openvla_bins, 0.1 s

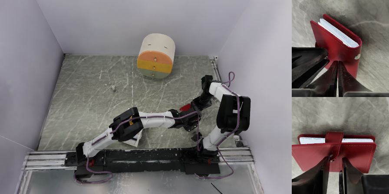R 289 85 1016, -5 52 86, 46 77 -44, 19. L 258 115 993, 56 13 82, -69 62 37, 0. Camera 938, 4 -51 -86

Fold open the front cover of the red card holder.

128 128 128 128 128 128 0 128 129 129 128 128 128 0
